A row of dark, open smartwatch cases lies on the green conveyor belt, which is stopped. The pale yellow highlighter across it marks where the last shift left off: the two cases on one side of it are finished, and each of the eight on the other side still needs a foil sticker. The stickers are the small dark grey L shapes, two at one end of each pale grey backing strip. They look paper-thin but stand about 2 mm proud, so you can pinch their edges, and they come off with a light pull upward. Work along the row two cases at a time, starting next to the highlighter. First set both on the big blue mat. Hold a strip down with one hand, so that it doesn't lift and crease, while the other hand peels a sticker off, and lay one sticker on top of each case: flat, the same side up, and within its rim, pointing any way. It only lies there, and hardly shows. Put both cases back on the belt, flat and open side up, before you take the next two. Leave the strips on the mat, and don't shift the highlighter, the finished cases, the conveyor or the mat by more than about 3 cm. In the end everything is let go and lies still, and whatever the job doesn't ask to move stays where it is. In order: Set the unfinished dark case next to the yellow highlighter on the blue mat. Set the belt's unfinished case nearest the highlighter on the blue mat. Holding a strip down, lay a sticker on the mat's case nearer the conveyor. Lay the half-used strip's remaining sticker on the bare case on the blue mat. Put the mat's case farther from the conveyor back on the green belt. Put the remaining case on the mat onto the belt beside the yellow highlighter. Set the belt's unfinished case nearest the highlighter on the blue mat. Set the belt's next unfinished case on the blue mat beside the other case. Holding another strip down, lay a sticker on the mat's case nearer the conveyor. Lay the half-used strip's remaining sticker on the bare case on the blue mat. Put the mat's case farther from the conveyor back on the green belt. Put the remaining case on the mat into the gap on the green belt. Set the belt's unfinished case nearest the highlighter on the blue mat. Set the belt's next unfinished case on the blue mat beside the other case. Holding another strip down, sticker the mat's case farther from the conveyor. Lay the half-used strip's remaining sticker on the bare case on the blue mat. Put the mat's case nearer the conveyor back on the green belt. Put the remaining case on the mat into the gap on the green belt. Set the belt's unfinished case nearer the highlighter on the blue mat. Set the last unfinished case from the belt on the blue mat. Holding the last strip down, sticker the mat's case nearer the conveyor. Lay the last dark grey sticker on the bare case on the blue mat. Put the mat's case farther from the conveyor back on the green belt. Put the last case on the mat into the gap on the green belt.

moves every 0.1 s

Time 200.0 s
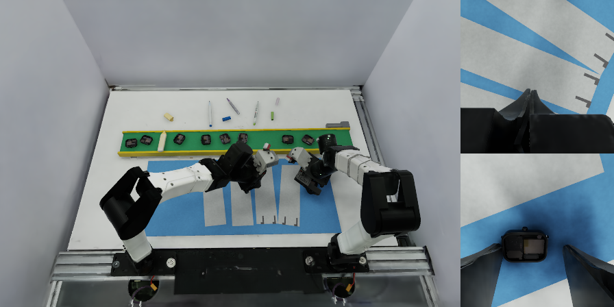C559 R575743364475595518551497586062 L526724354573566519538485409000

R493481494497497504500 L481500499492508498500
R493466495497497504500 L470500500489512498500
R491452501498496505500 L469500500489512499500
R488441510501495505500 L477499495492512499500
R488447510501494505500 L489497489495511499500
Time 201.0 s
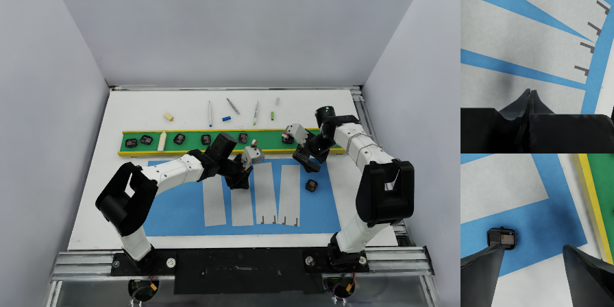C559 R570725378471594516543498590062 L516726354575566501527472408000

R476488533498484506500 L501492501
R475489535499484506500 L502492502
R474488535500484507500 L502492503
R474488535500484507500 L502493503
R474488535499483507500 L501496502
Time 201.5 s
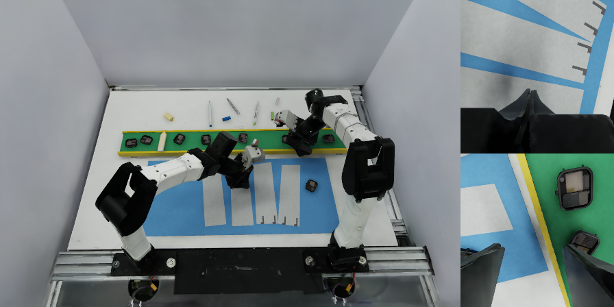C559 R564725394467594512531498595062 L516725354575566500525472407000

R475488532499484506500 L500498501
R477489526498485506500
R481489513497488506500
R483492507497489506500 L500498501
R485494503497490505500
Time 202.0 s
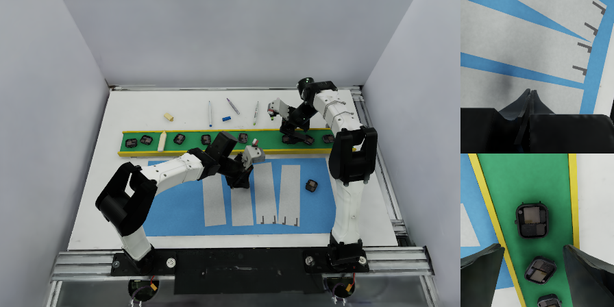C559 R559726408464593508518498598062 L516724354575566500524472407000

R485495504497491505500
R486495502497492505500
R488496498498494505500
R490496493498495505500
R490496493498496505500
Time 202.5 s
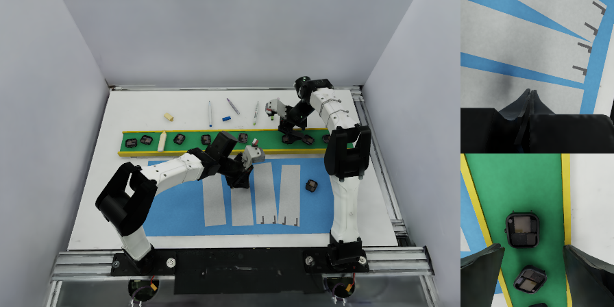C559 R557728411463593506514499599062 L516724354575566500525472407000

R490499493498496505500
R490499494499496505500
R491501494499496505500
R491500495499496505500
R491496496500496505500
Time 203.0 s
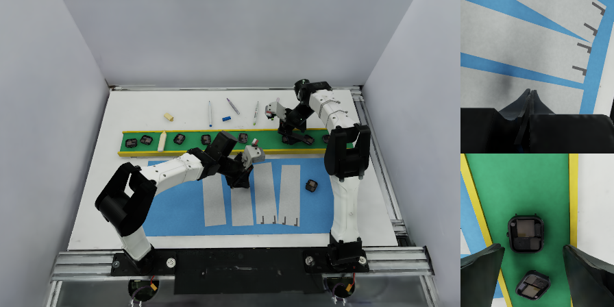C559 R557731410463593504514501599062 L516724354576566501524473407000

R490493497500496505500
R491493496500496505500
R491492496500496505500
R491492496499496505500
R492492495499497504500
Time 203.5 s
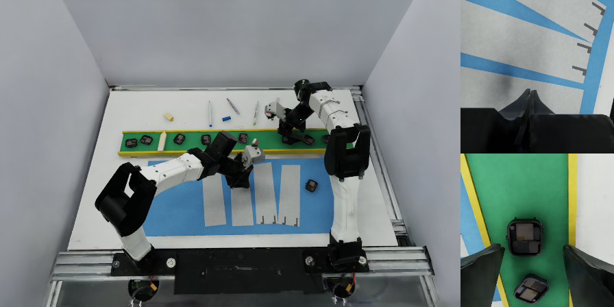C559 R556731410461592504512501599062 L516724354576566501524473407000

R494493496499498503500
R496493497
R498494499
R500494501
R501495502
